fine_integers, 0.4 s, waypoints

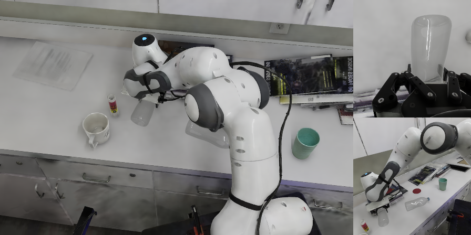R 666 143 34, -1 2 -100, 58 81 1, 67. Camera -272 295 1300, 55 -15 -82, -27 -96 0
66636,14331,3423,-9533,-29784,-189,6687

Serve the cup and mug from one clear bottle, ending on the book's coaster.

64265,15809,8130,-9514,-29793,-137,2685
